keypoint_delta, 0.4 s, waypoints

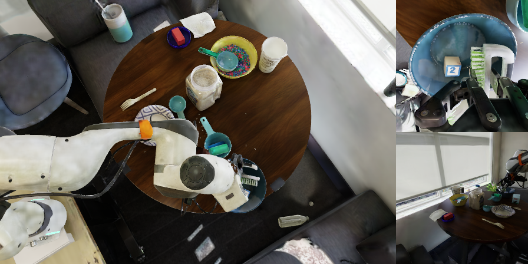R 130 877 121, 37 92 10, 24 -21 95, 27. Camera 968, 0 96 29, 100 0 0

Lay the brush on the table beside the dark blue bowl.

R545465620496497504470516456
